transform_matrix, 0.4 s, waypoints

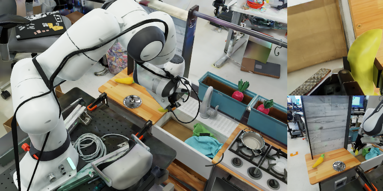R 572 -56 50, 9 11 -99, 19 98 12, 26. Camera -215 -586 1061, 54 47 -70, 66 -75 0
matrix: -0.978 0.186 0.090 0.572 0.195 0.975 0.106 -0.056 -0.068 0.121 -0.990 0.050; gripper: 0.026

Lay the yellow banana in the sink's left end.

matrix: -0.733 0.665 0.140 0.567 0.680 0.724 0.118 -0.082 -0.023 0.182 -0.983 0.056; gripper: 0.000
